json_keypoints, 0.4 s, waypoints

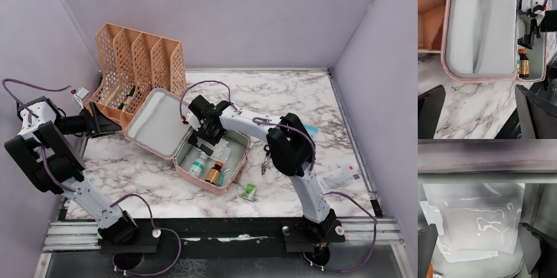R 336 23 28, 20 19 -96, 87 -48 9, 87. L 326 367 165, 46 -78 -42, -28 -58 77, 79. Camera -114 44 854, 49 -1 -87, -1 -100 0
{"right": {"points": [312.2, 1.0, 143.5, 289.5, 49.3, 23.4, 382.9, -2.7, 32.8]}, "left": {"points": [269.9, 460.4, 215.2, 311.8, 338.2, 203.1, 339.5, 395.0, 127.4]}}

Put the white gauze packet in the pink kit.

{"right": {"points": [307.5, -2.4, 144.6, 280.7, 44.0, 24.2, 376.7, -6.2, 32.5]}, "left": {"points": [269.3, 459.9, 214.7, 311.4, 337.8, 202.7, 339.8, 394.8, 127.5]}}
